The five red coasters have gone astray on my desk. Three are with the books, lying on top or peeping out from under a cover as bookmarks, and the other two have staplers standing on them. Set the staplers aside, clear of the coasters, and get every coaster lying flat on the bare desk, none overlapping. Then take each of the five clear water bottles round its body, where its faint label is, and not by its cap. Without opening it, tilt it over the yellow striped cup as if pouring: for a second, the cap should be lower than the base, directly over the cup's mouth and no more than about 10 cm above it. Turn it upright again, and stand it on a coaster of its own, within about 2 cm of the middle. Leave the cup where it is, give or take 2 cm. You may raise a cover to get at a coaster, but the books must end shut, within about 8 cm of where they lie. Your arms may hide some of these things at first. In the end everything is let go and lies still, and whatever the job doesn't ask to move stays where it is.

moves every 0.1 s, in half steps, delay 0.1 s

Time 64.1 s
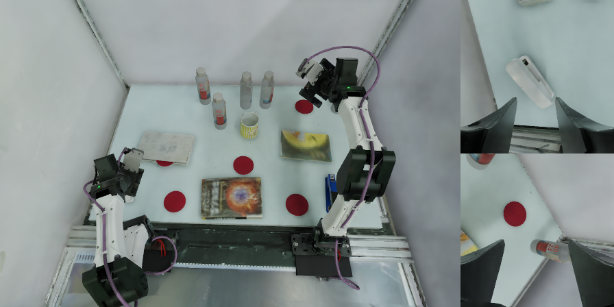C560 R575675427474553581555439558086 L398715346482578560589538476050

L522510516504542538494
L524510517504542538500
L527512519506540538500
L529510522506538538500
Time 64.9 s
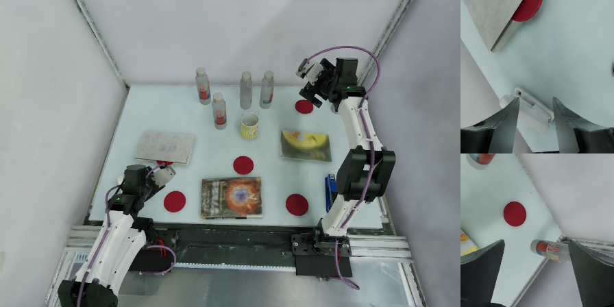C560 R575675427474553581555439558086 L411722350492572569554561442044

L528510543516534535500
L529508549516534535500
L528508555518536535500
L534506560519538533500
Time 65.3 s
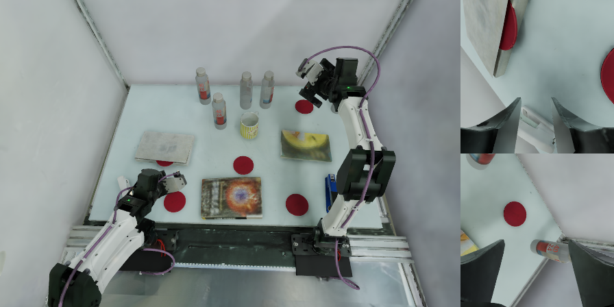C560 R575675427474553581555439558086 L417727354496569572530569435040

L534502570525540531500
L533492579528538527500
L529482569529528518500
L526474570531520510500
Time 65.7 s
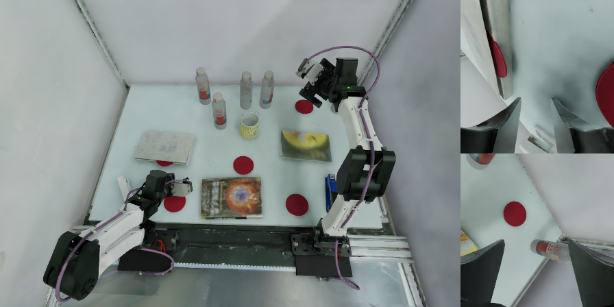C560 R575675427474553581555439558086 L421733360500567574506574433040

L519478561529512504500
L514482556527508502500
L513480548524504499500
L508484537522502497500
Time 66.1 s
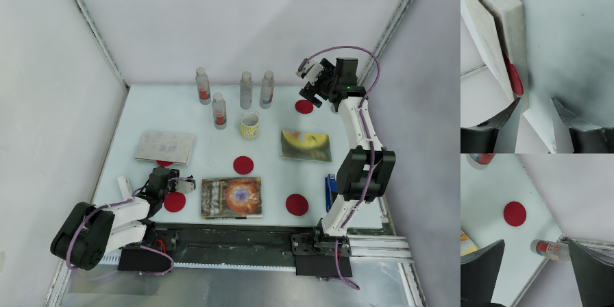C560 R575675427474553581555439558086 L424732369503560580497580440039

L504486530518500496500
L502488530518498496500
L502490528516498497500
L500492529514498497500
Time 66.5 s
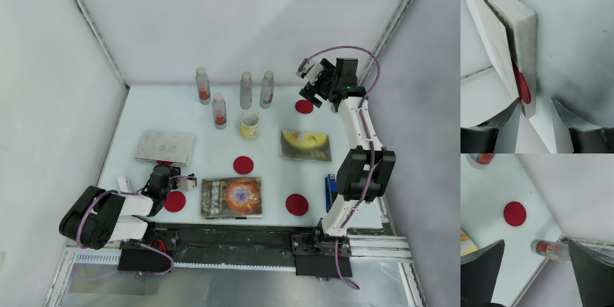C560 R575675427474553581555439558086 L425732372504555583497583445039

L499492525512498497500
L499492516510498498500
L501494512508498498500
L500494508
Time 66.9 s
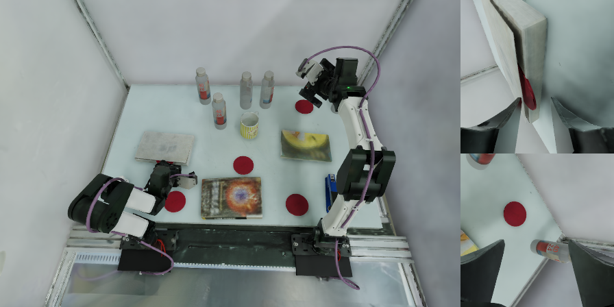C560 R575675427474553581555439558086 L425732374505552585497586448039

L499494506
L497494505
L497494505
L497496503
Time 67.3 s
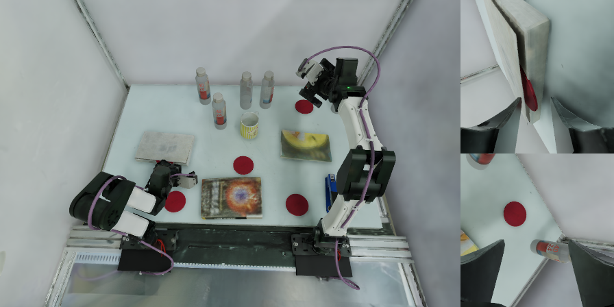C560 R575675427474553581555439558086 L425732375505551586497586449039

hold
hold
hold
hold
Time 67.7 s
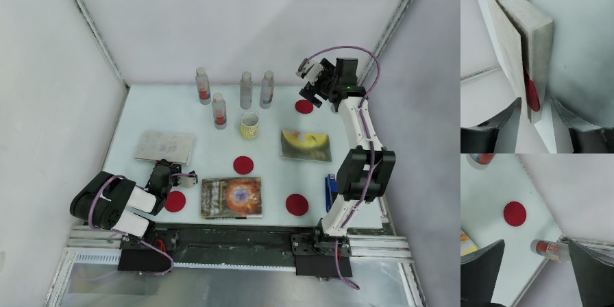C560 R575675427474553581555439558087 L425731375505550587498587450039

hold
L498502500498500500461
L500502500498500500461
L500502500498500500475
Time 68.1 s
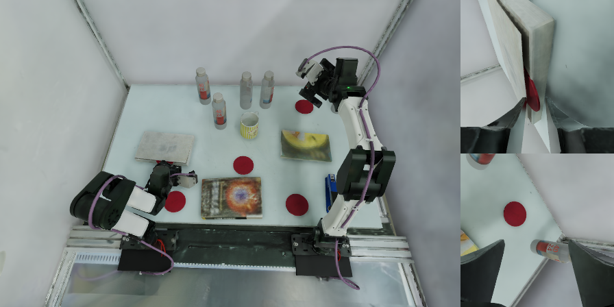C560 R575675427474553581555439558087 L425730376504549587498587451009

L502506498496500501492
L501508496496500501492
L501510496494500501492
L499494488494500499492
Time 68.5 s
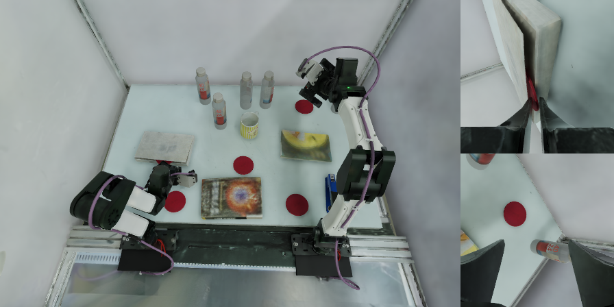C560 R575675427474553581555439558087 L425730376504548588498588452009

L498478480494500499492
L497466468492500500492
L495464458488500501493
L494482444480500502495
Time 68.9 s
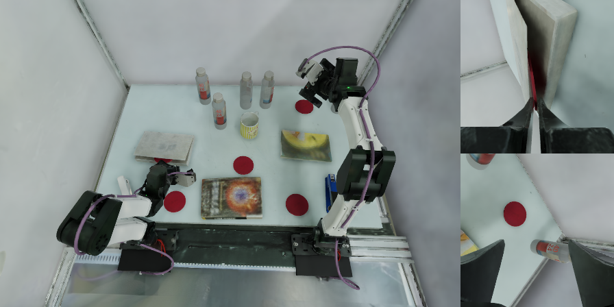C560 R575675427474553581555439558087 L424722374505545589499589455004

L495498438474500504500
L493506440475500506500
L493508459480498504500
L493500469484496503497
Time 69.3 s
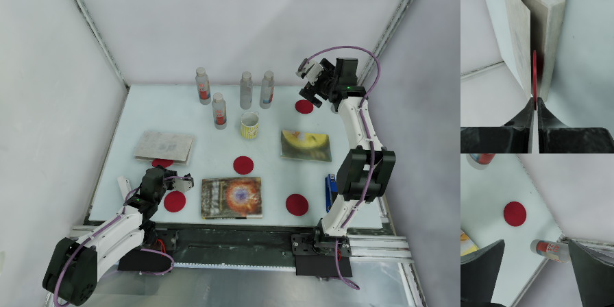C560 R575675427474553581555439558087 L424721365506552585498585448004

L494496475488496503497
L494494475490496502497
L494496475492496502497
L494496475492496502497
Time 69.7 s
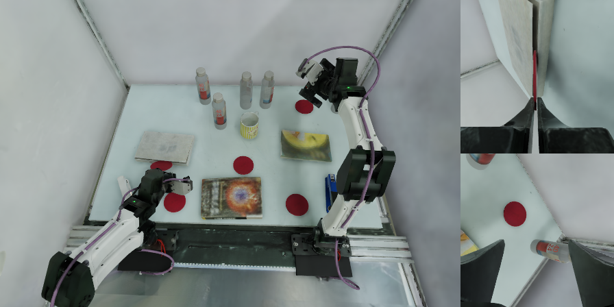C560 R575675427474553581555439558087 L424720363506556583497583444004

L495490479494496501497
L497480484
L498472492
L500472500505496497497
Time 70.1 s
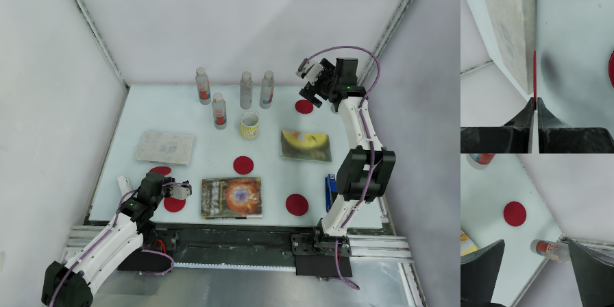C560 R575675427474553581555439558087 L423722357505561579496580439004

L499474506506496499497
L500474510508496498497
L503472514509496496497
L503472514509496496497
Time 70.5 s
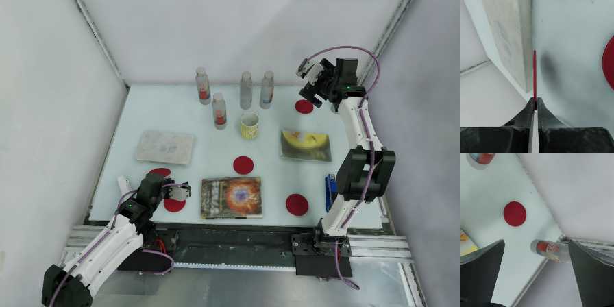C560 R575675427474553581555439558087 L422722357504562578496579438004

L505474513509498496497
L505480511508498498497
L504488507506500499497
L501492506
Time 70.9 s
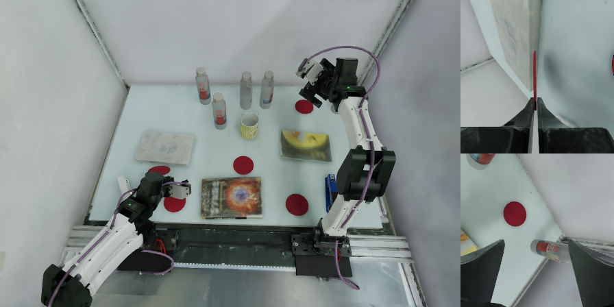C560 R575675427474553581555439558087 L423719358504560580497580440004

L501492504
L501494504
L500496502
hold
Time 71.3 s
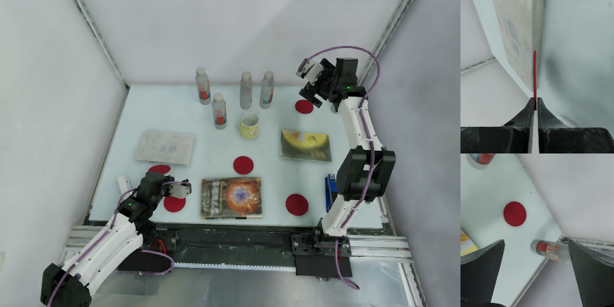C560 R575675427474553581555439558087 L423719358504559581498581441004

hold
hold
hold
hold
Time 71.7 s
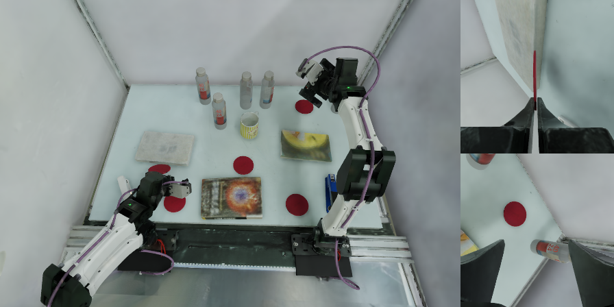C560 R575675427474553581555439558087 L423718358504558581498581442004

hold
L498474537
L493448573500500500497
L495434597
L504434602504504499497
L512442592508508498497
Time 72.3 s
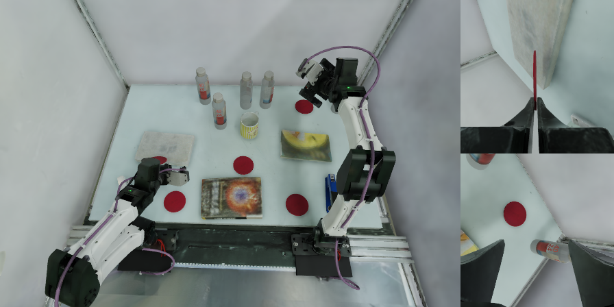C560 R575675427474553581555439558087 L420712369499562579501579438004

L512460563508510498497
L508468564506506499497
L501476569
L502474584
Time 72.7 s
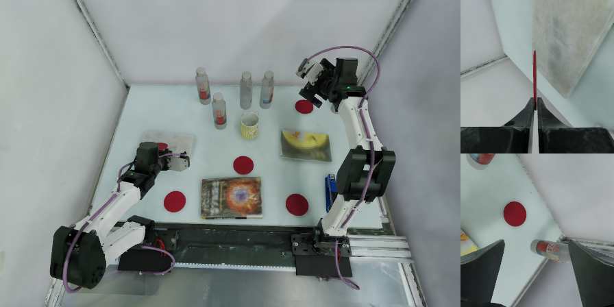C560 R575675427474553581555439558087 L421706380501560580500580440004

L502478565
L502480565
L503488569500504500497
L501492588
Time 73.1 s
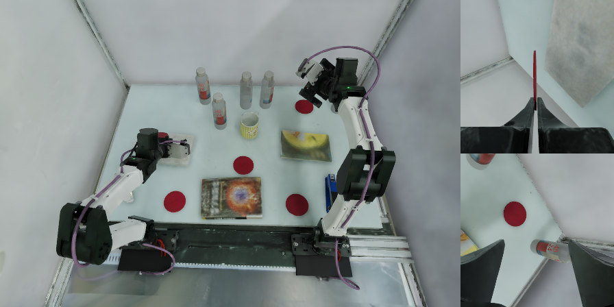C560 R575675427474553581555439558087 L420703391501559580500580441004

L502494567
L502498565
L502504565
L500508586
